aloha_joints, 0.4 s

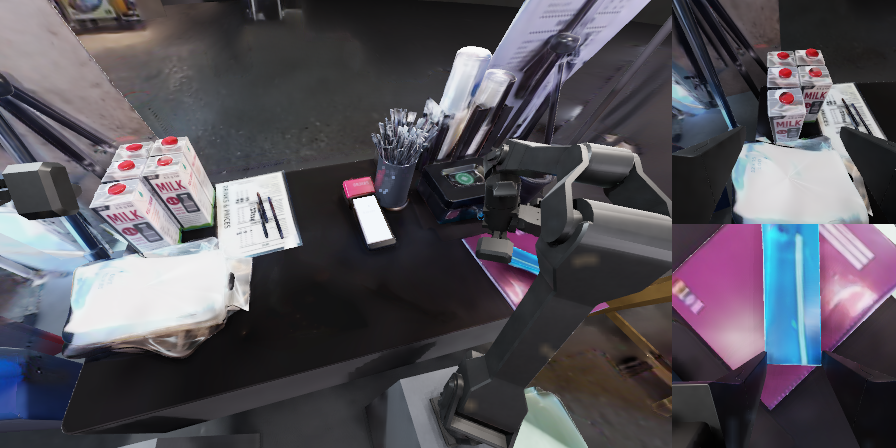R joints -31 113 82 -59 22 100, 278 -518 49, -20 -31 -93, -77 64 -4, 46. L joints 0 69 75 -44 0 1, 352 279 296, 79 0 -62, -1 -100 -1, 86. Camera 24 -80 535, 63 -13 -77, -20 -98 0
[-0.004, 1.205, 1.308, -0.769, 0.002, 0.010, 1.00, -0.535, 1.980, 1.427, -1.035, 0.379, 1.741, 0.54]

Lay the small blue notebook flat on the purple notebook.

[-0.004, 1.205, 1.308, -0.769, 0.002, 0.010, 1.00, -0.534, 1.987, 1.415, -1.016, 0.379, 1.748, 0.02]
